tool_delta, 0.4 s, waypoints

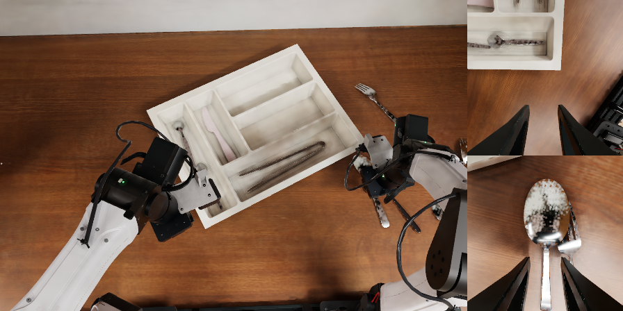R 333 873 273, -3 99 11, 96 0 27, 37. L -105 757 173, 17 98 9, 47 0 -88, 35. Camera 894, 0 93 37, 100 0 0

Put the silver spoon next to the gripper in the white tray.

R493496506500498501499 L500500500500500500501
